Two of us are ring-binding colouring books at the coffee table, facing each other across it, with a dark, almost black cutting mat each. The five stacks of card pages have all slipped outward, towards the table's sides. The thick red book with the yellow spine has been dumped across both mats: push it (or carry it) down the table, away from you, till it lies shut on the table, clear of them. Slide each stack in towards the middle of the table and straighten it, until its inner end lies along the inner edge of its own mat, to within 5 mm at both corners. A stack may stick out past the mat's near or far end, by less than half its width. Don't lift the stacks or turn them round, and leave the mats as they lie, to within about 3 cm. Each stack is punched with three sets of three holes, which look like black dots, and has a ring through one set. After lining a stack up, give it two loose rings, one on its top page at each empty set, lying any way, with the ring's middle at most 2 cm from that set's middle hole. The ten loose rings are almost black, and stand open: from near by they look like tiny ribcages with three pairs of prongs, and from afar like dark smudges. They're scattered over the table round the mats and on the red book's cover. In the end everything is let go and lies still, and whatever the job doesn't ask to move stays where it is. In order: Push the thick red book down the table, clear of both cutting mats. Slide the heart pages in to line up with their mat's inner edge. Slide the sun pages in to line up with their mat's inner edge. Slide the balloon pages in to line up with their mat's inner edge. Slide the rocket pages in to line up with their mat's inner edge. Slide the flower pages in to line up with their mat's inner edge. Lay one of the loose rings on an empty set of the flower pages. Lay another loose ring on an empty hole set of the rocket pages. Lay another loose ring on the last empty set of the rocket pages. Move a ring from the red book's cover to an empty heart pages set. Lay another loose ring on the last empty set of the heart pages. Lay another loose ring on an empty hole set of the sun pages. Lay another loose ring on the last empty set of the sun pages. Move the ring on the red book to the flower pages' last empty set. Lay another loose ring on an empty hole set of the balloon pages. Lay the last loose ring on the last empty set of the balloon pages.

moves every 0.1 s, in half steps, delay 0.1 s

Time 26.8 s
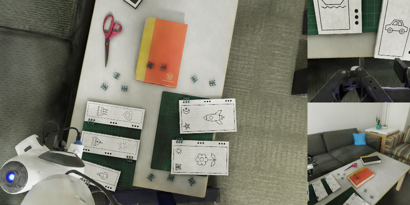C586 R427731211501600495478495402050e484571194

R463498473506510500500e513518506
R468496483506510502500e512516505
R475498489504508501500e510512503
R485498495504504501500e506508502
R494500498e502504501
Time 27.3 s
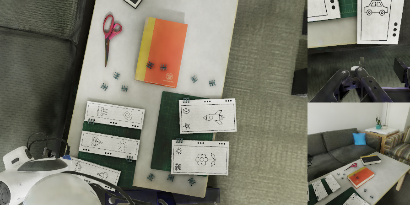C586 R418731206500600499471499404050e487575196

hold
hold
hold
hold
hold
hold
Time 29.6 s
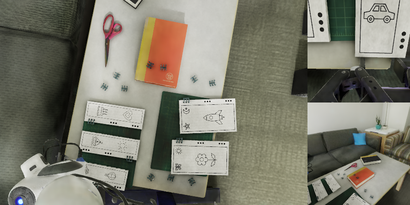C586 R428741199500600499482499402050e485581194

R511498496e485488493
R507496501
R511496499
R517498499
R517498499
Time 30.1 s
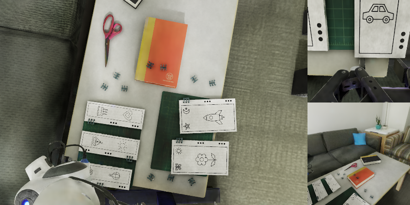C586 R431742198500600499484499401050e483579193

R514498499
R508498499
hold
hold
hold
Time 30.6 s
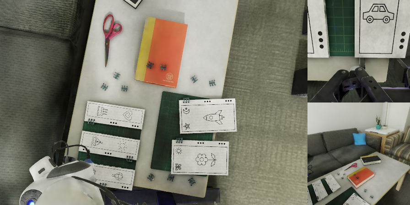C586 R433741198500600499484499401050e484577193

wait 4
R493478502
R485456503
R489428501
R500420497
R508452497
R506488500
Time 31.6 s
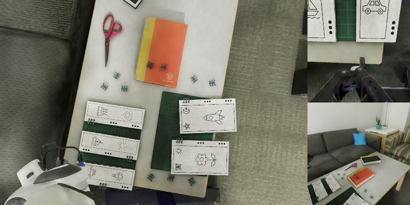C586 R431727198500600500484500401050e483566194

R500510497
R496506499
R495500503
hold
hold
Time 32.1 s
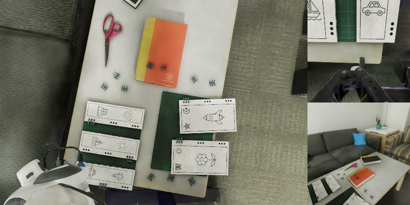C586 R432727198500600500484500401050e484565195

hold
R505502507500504500500e503502503
R519502530500518497500e515502507
R541504559500536497500e531502516
R566506586498550499500e547504525
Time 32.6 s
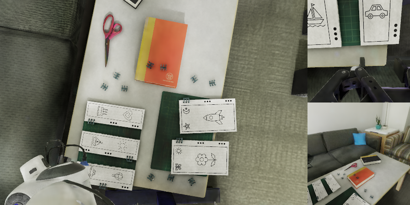C586 R434728202501600500474500404050e487565196

R590510604497564497500e562506529
R614512616497576497500e573508529
R634510623498586496500e581508528
R660510624498594496500e590506525
R682508617500600497500e599508520
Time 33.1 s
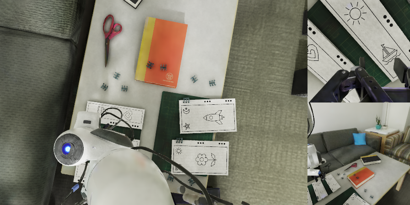C586 R465730232503600496416501445050e506566203

R704508607500604497500e605508514
R716506589503606497500e605508506
R725504570503606497500e605508498
R729502547504604498500e601508490
R729500526504600498500e598506484
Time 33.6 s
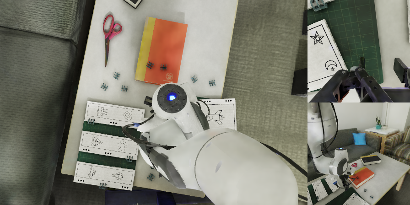C586 R523731256501600494410504543050e534568205

R720498505504594498500e592506479
R702496489504588498500e582506475
R680496478504578498500e570506474
R654496472504566498500e558504476
R618496470504554498500e544504480
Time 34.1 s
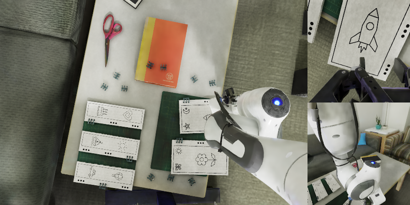C586 R579730254499600498473502596050e558569199

R585496475504538498500e530502484
R547498488501520498500e515502492
R515500497501508498500e501502498
R499500504
R499498504
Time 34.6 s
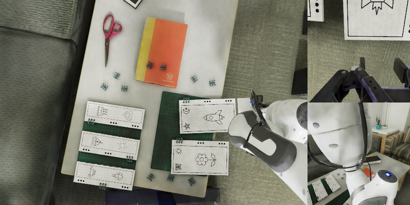C586 R595730249499600500497500600050e565570195

hold
R504498501
hold
hold
hold
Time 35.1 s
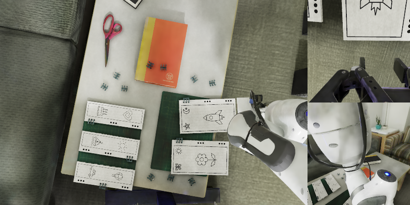C586 R595730249500600500497500600050e564571195

hold
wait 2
R497530500500500500522
R496560502500500500522
R497552503500500500519
R502538507500500500510
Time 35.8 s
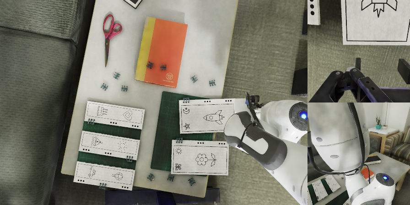C586 R594737249500600500497500600066e564576195

R502526507
R493530502
R486528501
R483506501
R482496500500502500500
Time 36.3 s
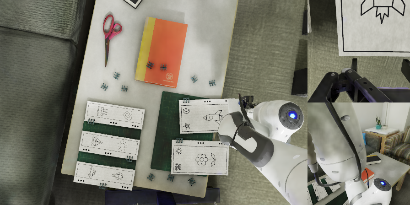C586 R592743249500600500497500600072e562583195

R472496489500508500500
R465498486500512500500
R462500486500512500500
R465500488500514500500
R466500487500514500500
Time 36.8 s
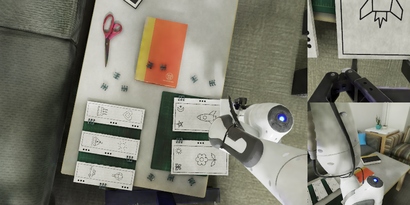C586 R584743247500600500506500600072e559581197

R464500487500512500500
R477498493500506500500
R481498497500504500500
R483500498500506500500
R476500498
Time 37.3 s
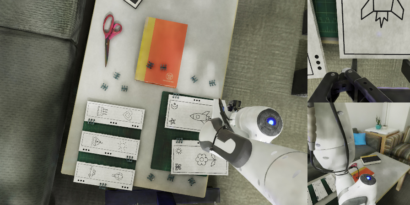C586 R578743245500600500514500599072e555579199

R482500500
R489500501
R490500502
R485500503
R482500503
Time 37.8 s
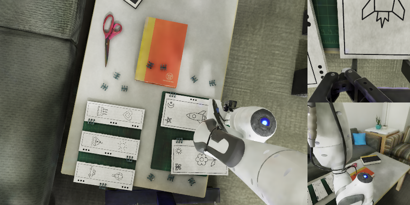C586 R574743245500600500515500599072e553578200

R485500503
R490500502
R494500500
hold
hold
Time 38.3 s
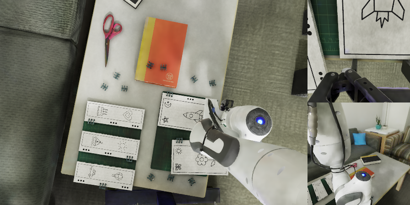C586 R572743245500600500515500599072e551577200

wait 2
R506478500
R513458498
R513430498
R504420495
R495452496
R495488496
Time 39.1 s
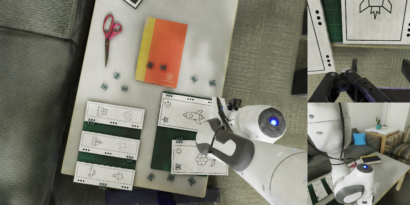C586 R573729246500600500516500599072e552566201

R503512497
R504508501
R503500503
hold
hold
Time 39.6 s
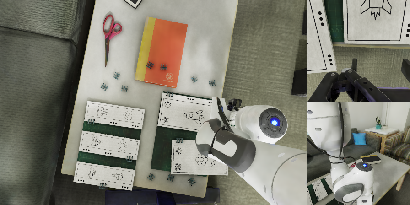C586 R573729245500600500516500599072e552564201

hold
R504502493e504500498
R514504472502498501500e518498494
R529508445503496503500e536498486
R538508419503494503500e551496478
R540506405503492503500e558494473
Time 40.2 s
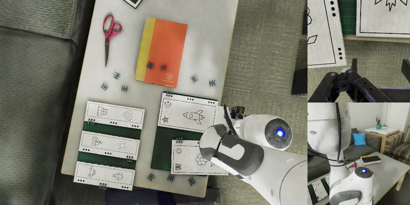C586 R576730239500600500514500599072e555564200

R537502399502490501500e557492470
R531498400501490498500e553492469
R523494409500492497500e545492473
R514494425500494497500e535494478
R507494456e519496487
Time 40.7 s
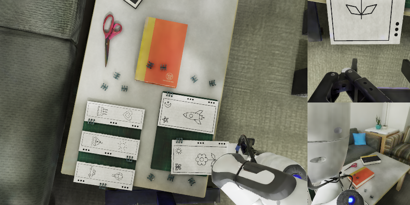C586 R586731211500600500505500600072e570563192

R503496487e503498497
R497498503
R499498504
hold
hold
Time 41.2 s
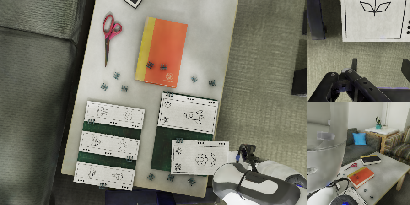C586 R587730208500600501504499600072e573562190

hold
R500528500
R498556499
R500566500
R502554504
R498526506
R490518502
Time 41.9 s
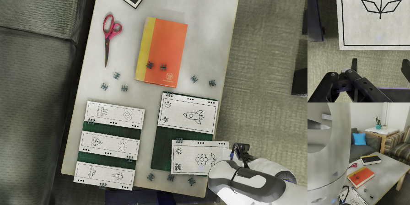C586 R586742207500600500504500600072e572573190

R484508500
R483504501
R474498499500504500500
R467498493500506500500
R464498493500508500500
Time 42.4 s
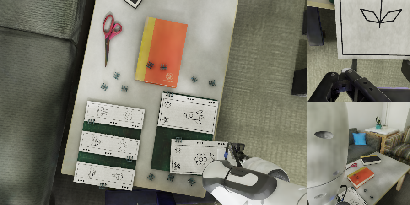C586 R581743207500600500506500600072e570575192

R464498493500510500500
R464500496500508500500
R464500496501508498500
R479500497
R481500497500504500500
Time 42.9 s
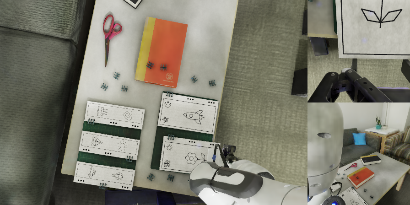C586 R573743206500600500513500599072e567575194

R482500500
R476500500
R484500500
R489500501
R489500501
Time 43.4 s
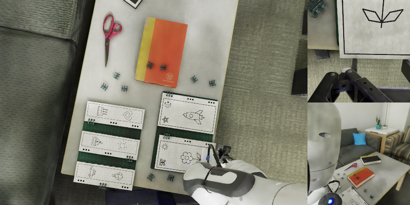C586 R569743206500600500515500599072e564575195

R485500503
R482500503
R483502504
R490502502
R496502499
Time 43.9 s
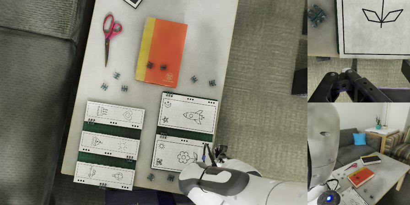C586 R565743206500600500515500599072e562575196

hold
hold
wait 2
R506478500
R514456499
R510428498
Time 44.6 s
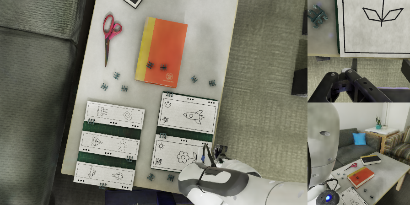C586 R566742206500600500515500599072e562575196

R503416497
R494448498
R497484497
R500508497
R501506498
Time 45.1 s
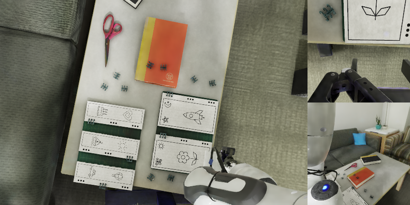C586 R567728206499600500515500599072e564560195

hold
R496500502499496502500e496498502
R484504497495484506500e495498503
R467510490490466512500e490498505
R456514483486450519500e490498505
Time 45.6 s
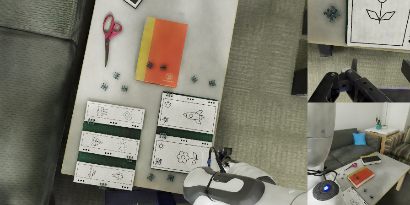C586 R564729205496600498506503600072e563561196

R449514477485438524500e490498505
R451508468484432528500e490496505
R452502461482428530500e488494505
R456498456481428531500e485494508
R467494450482430530500e486496507
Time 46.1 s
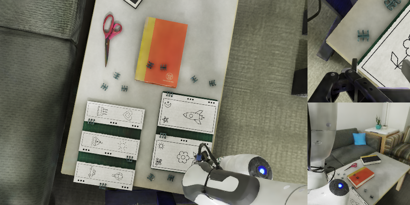C586 R550732197480595475444510583072e561560197

R476490451485438529500e490498505
R486486459486448525500e492496503
R493488468489462519500e493496502
R500492482494478510500e495498503
R502498491497492503500e497500500
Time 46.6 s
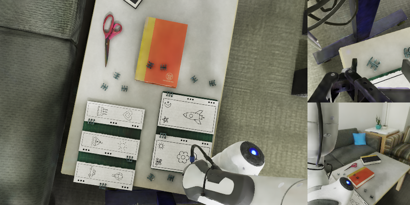C586 R545729186476585454411500546072e558560198

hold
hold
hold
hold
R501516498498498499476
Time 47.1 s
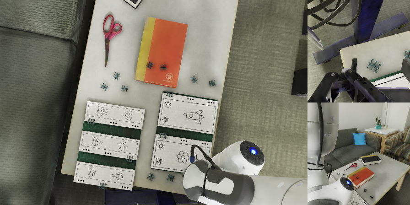C586 R545729185476585453411500545072e558560198

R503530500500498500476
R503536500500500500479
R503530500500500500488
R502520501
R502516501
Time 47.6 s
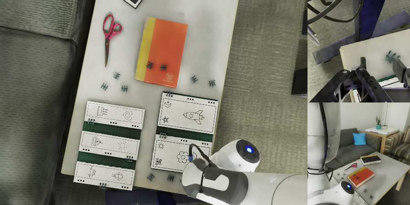C586 R545735185477585452410500544047e558566199

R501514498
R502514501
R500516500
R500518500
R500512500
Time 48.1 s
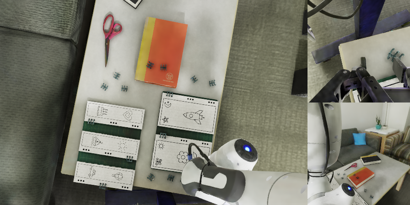C586 R546738185477585452410500544047e558569199

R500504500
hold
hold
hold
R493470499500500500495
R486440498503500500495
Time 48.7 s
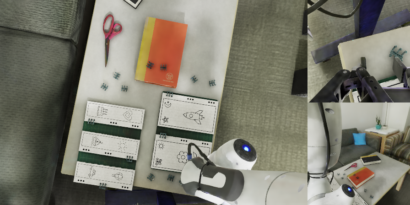C586 R546739185477585452410500544047e558570199

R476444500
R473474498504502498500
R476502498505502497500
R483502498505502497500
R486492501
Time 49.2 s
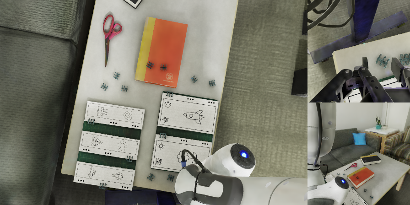C586 R540731185478586455410500544042e556561199

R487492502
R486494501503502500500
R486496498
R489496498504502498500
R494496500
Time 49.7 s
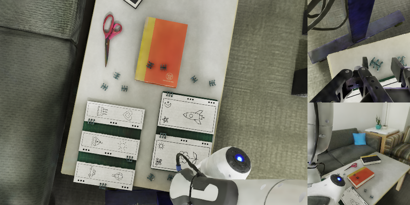C586 R537729185478587457411500545042e554560200

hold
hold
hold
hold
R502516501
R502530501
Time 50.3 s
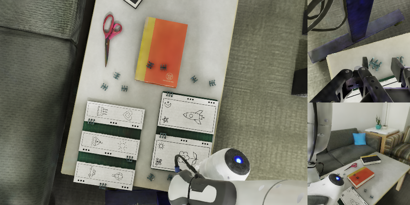C586 R537729185478588458411500545042e554560200

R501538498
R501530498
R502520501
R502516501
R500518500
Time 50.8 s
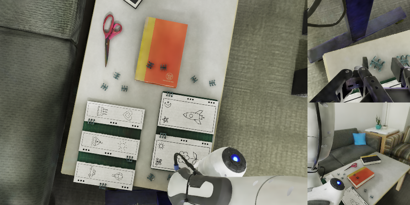C586 R537735185478588458411500546042e554566200

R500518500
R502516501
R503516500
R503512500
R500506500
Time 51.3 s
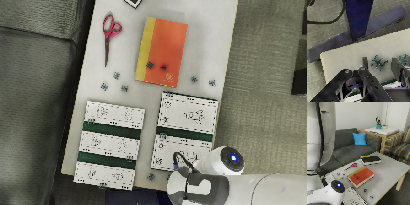C586 R537739185478588458411500546042e554569200

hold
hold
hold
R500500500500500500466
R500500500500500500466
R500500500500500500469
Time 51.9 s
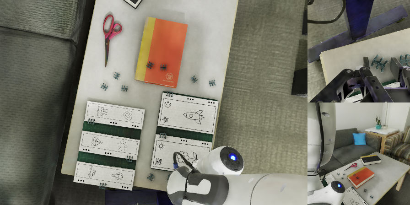C586 R537739185478588458411500545035e554569200

R500500500500500500478
R513468519500496500481
R524436539500492500482
R535442557497490500482
R537476555497490500490
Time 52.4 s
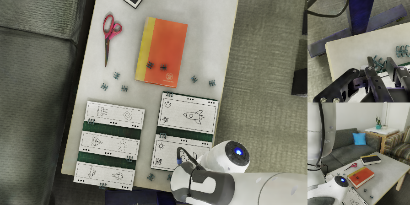C586 R540732191479588457409499542026e553563200

R538510554498492499490
R524510531
R524500537500494500490
R530500547500490500490
R538502557498490499490
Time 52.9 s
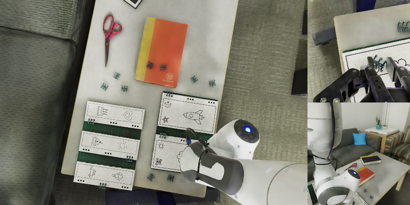C586 R548731203482588456407500536026e553562200

R533504550497492500490
R527508542500494500490
R527506536500494500490
R516504519
R512508513500496500490
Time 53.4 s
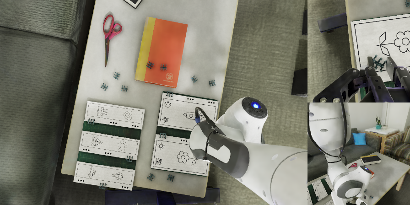C586 R555731215485588454405500530026e553565201

R512512513
R514512517500496500490
R512510513
R509506508
R504510501
